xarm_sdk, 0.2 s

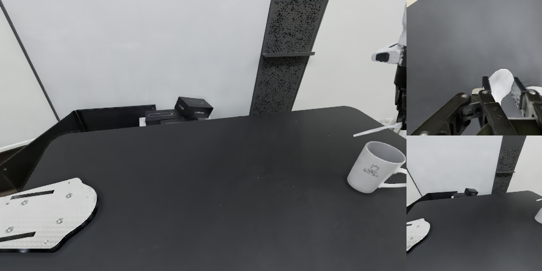R 571 -202 170, -16 -31 -94, -82 57 -5, 30. Camera 271 448 463, 76 -21 -61, -25 -97 2
arm.set_servo_cartesian([571.5, -202.0, 170.2, -177.0, -20.1, -126.0])
arm.set_gripper_position(293)

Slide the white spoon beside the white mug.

arm.set_servo_cartesian([569.5, -201.6, 138.6, -177.9, -9.7, -123.7])
arm.set_gripper_position(4)
